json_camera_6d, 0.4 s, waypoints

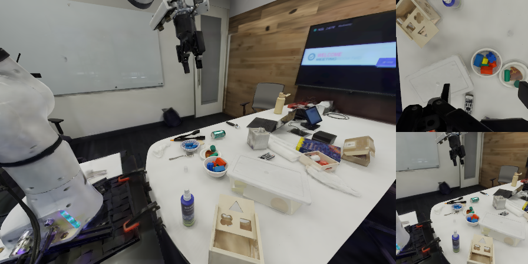R -19 -225 513, 17 94 30, -56 -16 82, 82. Camera 590, -1 -90 -44
{"arm": {"position": [-0.019, -0.225, 0.513], "rotation": [-0.813, 0.309, -0.493, -0.556, -0.161, 0.815], "gripper": 0.082}}

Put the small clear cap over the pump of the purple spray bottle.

{"arm": {"position": [-0.042, -0.126, 0.591], "rotation": [-0.667, 0.394, -0.632, -0.729, -0.170, 0.663], "gripper": 0.075}}
